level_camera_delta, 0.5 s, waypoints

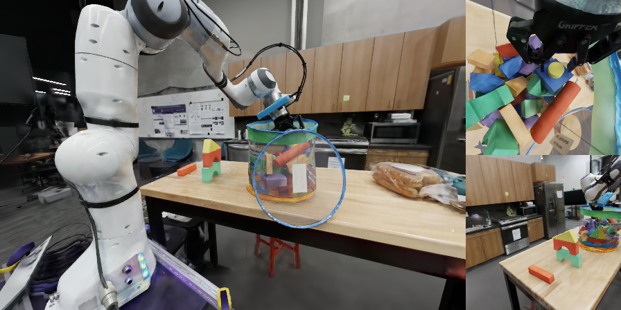R 250 108 700, 36 88 -31, 75 -47 -47, 62. Camera 308, -1 21 98, 100 4 0

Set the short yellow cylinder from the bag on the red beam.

R498502496501501498499
